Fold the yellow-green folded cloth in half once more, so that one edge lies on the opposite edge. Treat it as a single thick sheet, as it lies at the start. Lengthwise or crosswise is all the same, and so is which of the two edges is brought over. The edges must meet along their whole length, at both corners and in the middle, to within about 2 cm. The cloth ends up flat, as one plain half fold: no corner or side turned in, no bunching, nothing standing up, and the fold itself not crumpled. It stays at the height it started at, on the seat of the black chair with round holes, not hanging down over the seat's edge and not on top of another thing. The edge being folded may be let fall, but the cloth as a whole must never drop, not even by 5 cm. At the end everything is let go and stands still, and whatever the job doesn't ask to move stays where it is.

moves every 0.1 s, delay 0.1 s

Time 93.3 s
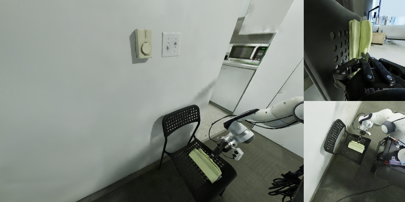C531 R604686351416536459467407485009e664558317

R497502498500497502492
R497502498499497502492
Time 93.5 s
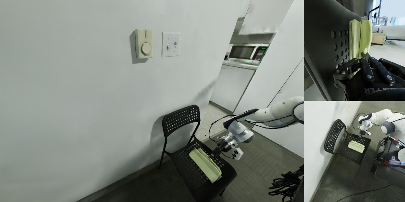C531 R604686351416536459467407484009e663558317

R498503498
R498503499
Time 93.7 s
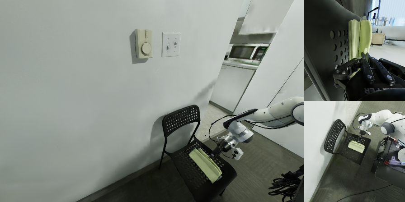C531 R604686351417535458468406484009e662559317

R498503500e501505498
R500502500e505503498
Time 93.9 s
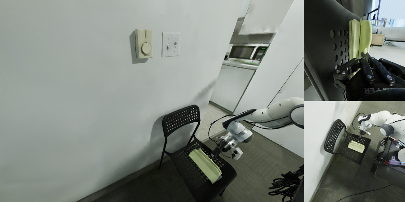C531 R603686351417536457469407484009e660560317

R501502498e507502499
R502503496e508501499
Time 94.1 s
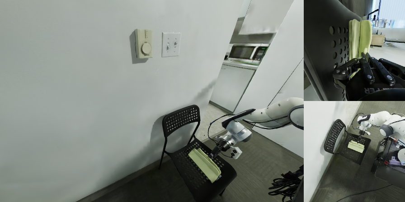C531 R603686352417536457469407483009e660560317

R502503495e508501499
R501503495
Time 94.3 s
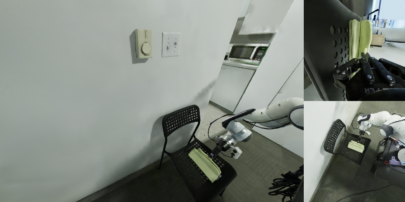C531 R603686352417536457469407483009e660560317

R500502496
R499501497
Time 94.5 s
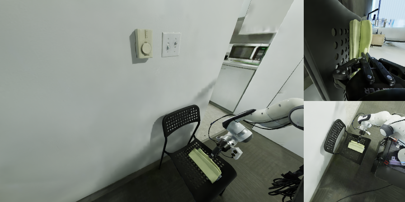C531 R604687351417535457469406483009e660561317

R498500498e506498500
Re506498501
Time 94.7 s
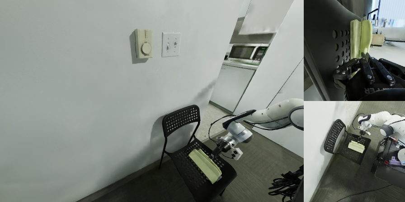C531 R604687351417535457469406484009e660561316

Re506497501
Re506497501
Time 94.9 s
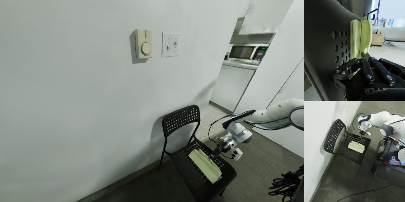C531 R603687350417535457469406484009e660561316

R501499503e506497501
R501499504e506497501
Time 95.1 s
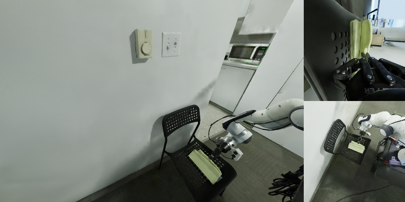C531 R603687350417535457469406485009e660561316

R501498505e506497501
R501498505e506497501
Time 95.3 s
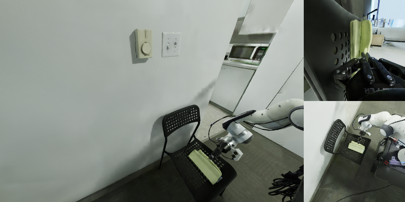C531 R603687349417534457469406485009e660561316

R501498505e506497501
R501498505e506497501
R501499505e506497501
R500498504
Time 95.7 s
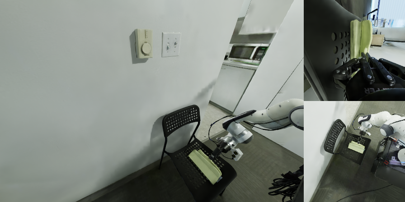C531 R603687350417535457469406484009e661561316

R500499503
R500499501
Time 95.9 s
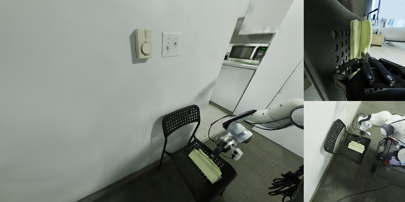C531 R603687351417535457469406483009e661561316

Re502499500
R500497499499500500514
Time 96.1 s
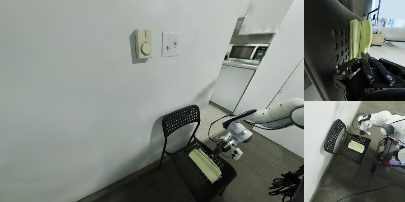C531 R603687351417535457469406483009e661561317

R501494499499500500510
R504492500500499500518
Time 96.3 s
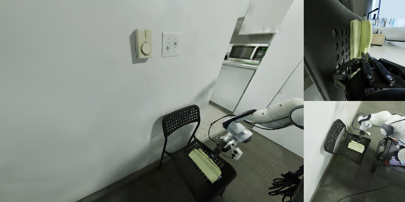C531 R603687351417536458468407484013e661561317

R508490501500499499510
R516484504501500497507
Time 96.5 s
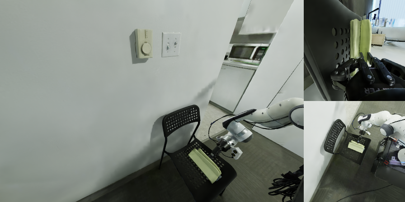C531 R604687352417536458468407483023e661560317

R522478506501500496500
R524465507503500492500
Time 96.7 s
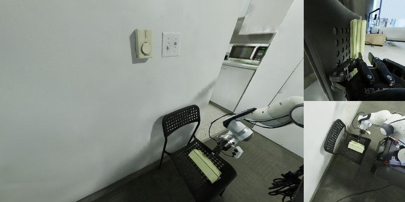C531 R606685353418538458467407483027e661558318

R524454507505500489500
R518440503508500485500
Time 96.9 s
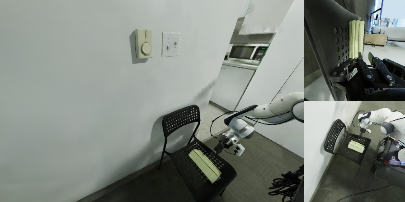C531 R610682356419541458463409482027e661552320

R512429496510499482500
R506443489508498486500
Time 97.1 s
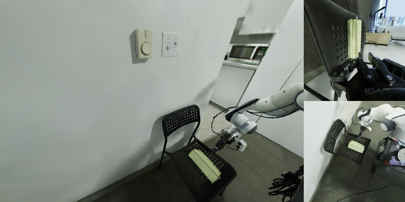C531 R613673361423550461455413478027e659537323

R503460481505498491500
R503480478503499495500
